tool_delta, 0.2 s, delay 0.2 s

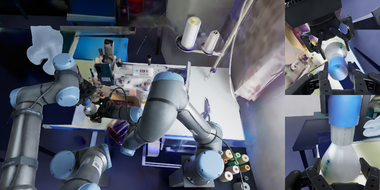R -299 903 436, -92 30 24, 25 0 97, 77. L -295 800 434, -1 100 0, -57 -1 -82, 41. Camera 1065, 1 86 51, 100 -1 0

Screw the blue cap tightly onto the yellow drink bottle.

R500500500500500500460 L500500505500500500460
